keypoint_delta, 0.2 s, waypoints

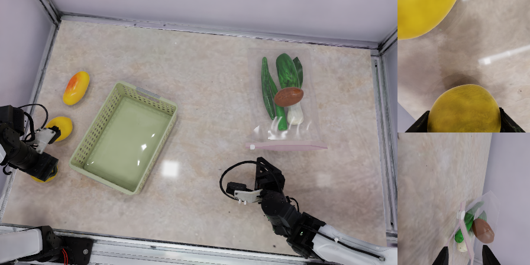R 185 837 185, -18 41 89, -10 -91 40, 34. L -435 875 186, -1 100 -4, 92 -1 -40, 69. Camera 920, 1 95 32, 100 -1 0

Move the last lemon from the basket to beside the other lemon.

R500500500501504498500496502 L499503508516501502486499517
